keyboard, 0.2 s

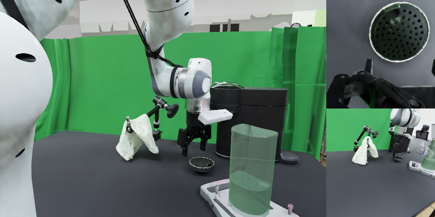R 116 329 762, -2 100 2, -81 -1 -59, 83. Camera 388, 0 20 98, 100 0 0

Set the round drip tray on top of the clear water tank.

> a1 f5 w3
